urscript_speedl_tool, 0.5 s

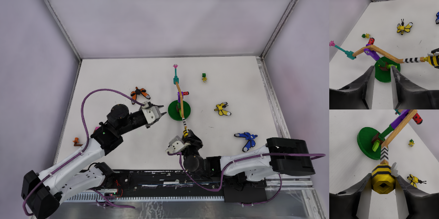R 73 828 323, -32 15 94, 69 -64 34, 34. L -30 701 379, 87 12 48, 41 36 -84, 23. Camera 968, -3 88 48, 100 3 0

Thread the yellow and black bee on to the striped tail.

speedl(in_tool([-0.001, -0.001, 0.000, 0.00, 0.00, 0.00]), a=5) # right
rq_move(255) # right
speedl(in_tool([0.000, 0.000, 0.000, 0.00, 0.00, 0.00]), a=5) # left
rq_move(189) # left
